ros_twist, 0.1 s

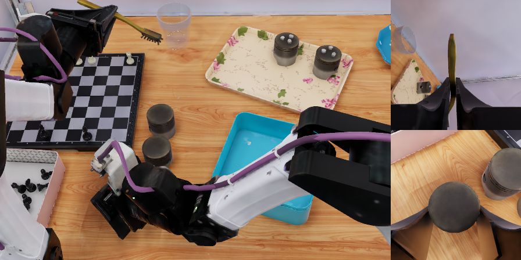R 165 213 34, 49 76 -42, 84 -54 1, 56. L 462 243 233, 98 -20 2, -5 -14 99, 7. Camera -245 9 765, 62 8 -78, 6 -100 -5

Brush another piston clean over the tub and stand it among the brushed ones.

right_twist: {linear: {x: 0.000, y: -0.002, z: 0.005}, angular: {x: 0.00, y: 0.00, z: 0.00}}
right_gripper: {position: 0.040}
left_twist: {linear: {x: 0.000, y: 0.000, z: 0.000}, angular: {x: 0.00, y: 0.00, z: 0.00}}
left_gripper: {position: 0.000}
